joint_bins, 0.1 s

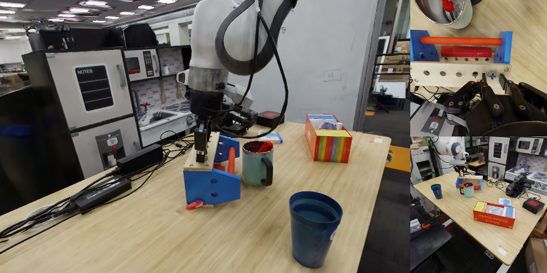R joints 3 44 12 -102 -12 153 -12, 659 181 135, 11 8 -99, -53 85 1, 37. Camera 310 562 386, 61 -70 -36, -77 -64 -6

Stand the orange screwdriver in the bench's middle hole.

128 127 128 128 128 127 128 105
